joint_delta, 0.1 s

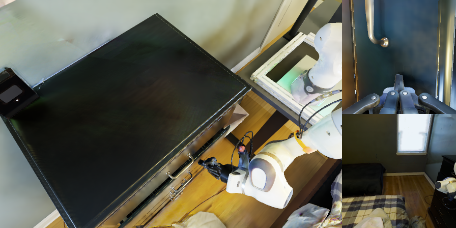R joints 33 47 -26 -114 -67 136 66, 587 -95 -307, 22 -82 -52, 0 -54 84, 0. Camera 831 -2 616, -29 -34 -89, -75 66 -1

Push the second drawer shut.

R493500487489476523513499
